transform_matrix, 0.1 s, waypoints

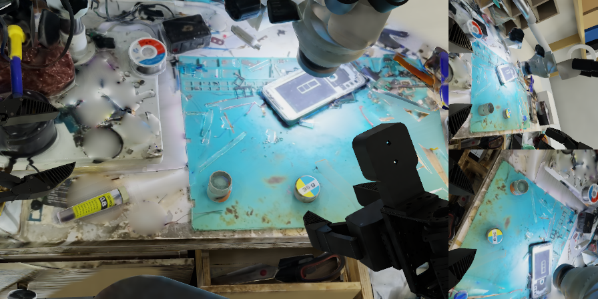R 438 -120 139, 50 38 -77, 71 -70 12, 65. L 407 219 155, 66 -72 -23, -75 -59 -30, 64. Camera 0 10 872, 54 3 -84, 26 -96 14
right matrix: 0.495 0.708 0.503 0.438 0.606 -0.696 0.384 -0.120 0.622 0.115 -0.774 0.139; gripper: 0.065
left matrix: -0.079 -0.747 0.660 0.407 -0.365 -0.594 -0.716 0.219 0.928 -0.298 -0.226 0.155; gripper: 0.064

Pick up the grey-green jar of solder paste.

right matrix: 0.487 0.782 0.389 0.452 0.703 -0.616 0.356 -0.078 0.518 0.100 -0.849 0.125; gripper: 0.058
left matrix: -0.157 -0.805 0.572 0.408 -0.395 -0.480 -0.783 0.196 0.905 -0.348 -0.243 0.145; gripper: 0.058
